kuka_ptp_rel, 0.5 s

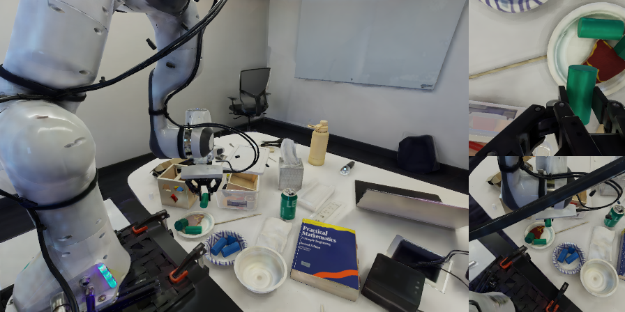R joints 4 28 7 -146 -32 174 -7, 400 125 123, 0 0 -100, -74 68 0, 30. Camera -16 -470 649, 63 65 -44, 71 -70 -2

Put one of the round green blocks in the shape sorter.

PTP_REL {A1 1.96, A2 -3.28, A3 7.30, A4 3.21, A5 7.84, A6 -6.84, A7 5.75}
GRIP(0.2)
